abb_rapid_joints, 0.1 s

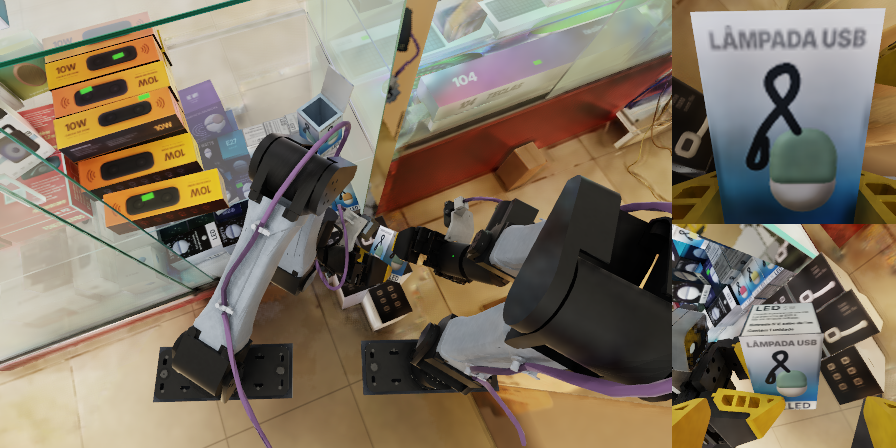R joints -32 93 18 -8 -34 -13, 201 -177 435, 38 43 -82, -18 -83 -52, 86. L joints -31 152 32 75 51 -21, 197 -111 360, -2 -89 -45, -53 -37 76, 55. Camera 8 -5 1116, 35 -2 -94, -3 -100 1
T_ROB_R: MoveAbsJ [-31.9,93.3,18.1,-8.2,-34.4,-13.1], vmax, fine, tool0;
T_ROB_R: g_MoveTo 85.8;
T_ROB_L: MoveAbsJ [-31.3,151.5,31.9,74.6,50.8,-20.9], vmax, fine, tool0;
T_ROB_L: g_MoveTo 54.7;

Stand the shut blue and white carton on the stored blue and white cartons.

T_ROB_R: MoveAbsJ [-30.8,95.0,18.9,-5.8,-32.9,-11.9], vmax, fine, tool0;
T_ROB_R: g_MoveTo 86.9;
T_ROB_L: MoveAbsJ [-31.3,151.4,31.8,74.1,50.6,-20.6], vmax, fine, tool0;
T_ROB_L: g_MoveTo 51.4;
